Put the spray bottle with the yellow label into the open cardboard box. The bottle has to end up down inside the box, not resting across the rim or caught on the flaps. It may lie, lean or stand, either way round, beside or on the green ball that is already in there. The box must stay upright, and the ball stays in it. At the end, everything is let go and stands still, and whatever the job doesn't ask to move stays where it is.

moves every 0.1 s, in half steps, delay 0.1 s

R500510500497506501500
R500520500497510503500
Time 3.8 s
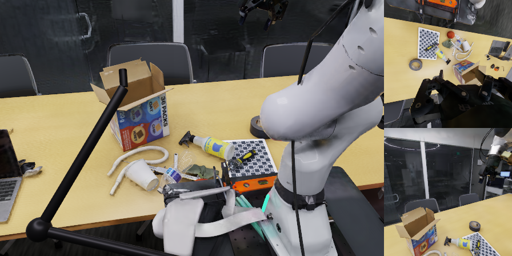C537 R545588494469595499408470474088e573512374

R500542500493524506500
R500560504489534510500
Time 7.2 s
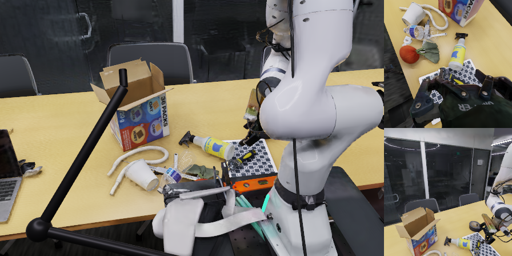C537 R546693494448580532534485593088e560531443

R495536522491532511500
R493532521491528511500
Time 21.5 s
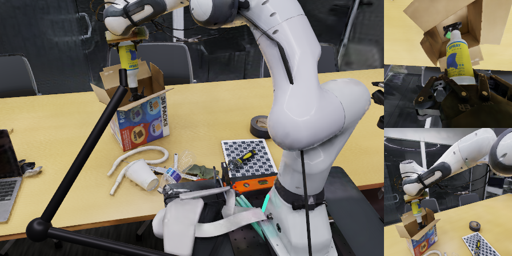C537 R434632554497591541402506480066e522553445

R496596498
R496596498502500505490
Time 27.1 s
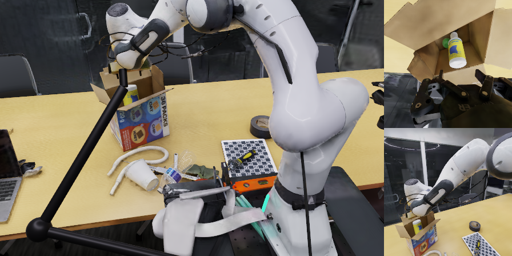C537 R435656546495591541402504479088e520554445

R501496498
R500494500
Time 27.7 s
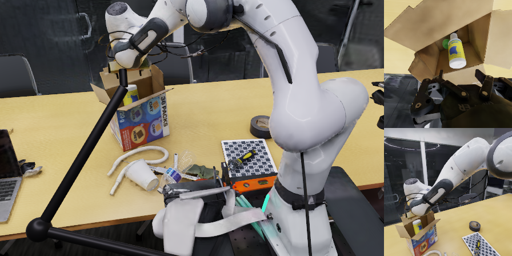C537 R435655546495591541402504480088e520554444

hold
hold
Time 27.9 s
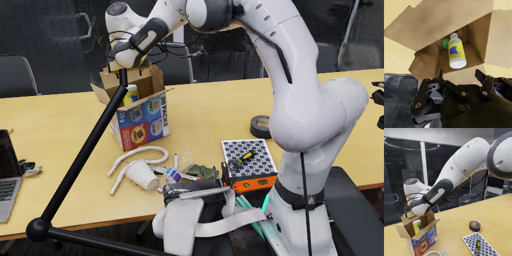C537 R435655546495591541402504480088e520554444

hold
hold
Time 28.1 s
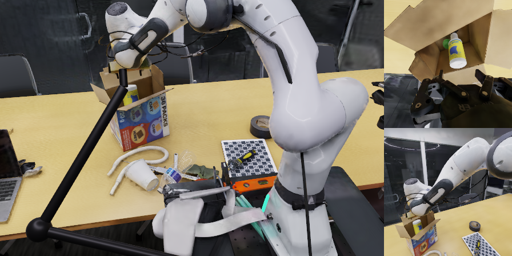C537 R435655546495591541402504480088e520554444

hold
hold
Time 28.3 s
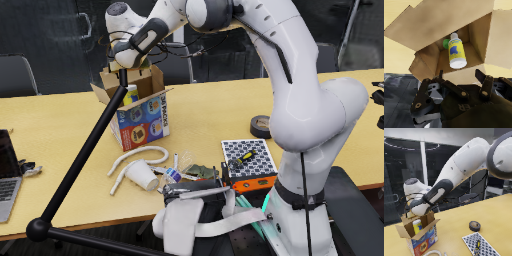C537 R435655546495591541402504480088e520554444

hold
hold
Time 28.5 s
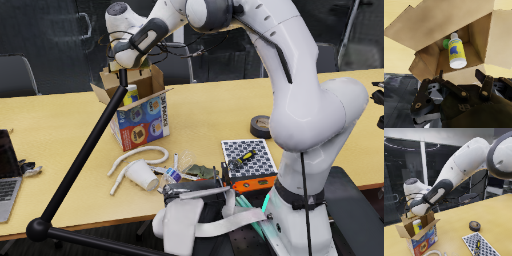C537 R435655546495591541402504479088e520554444

hold
hold
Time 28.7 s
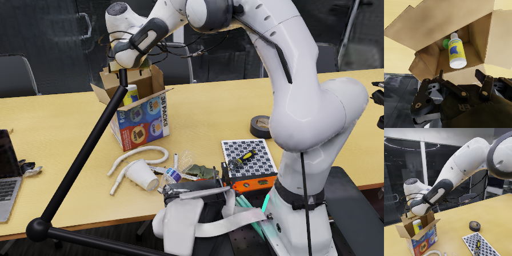C537 R435655546495591541402504479088e520554444

hold
hold
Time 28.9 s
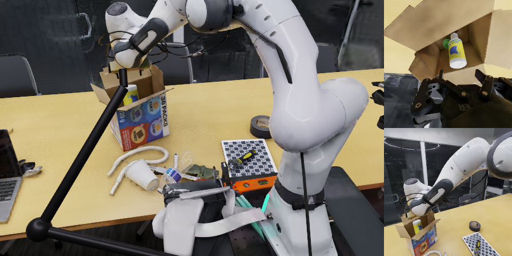C537 R435655546495591541402504479088e520554444

done
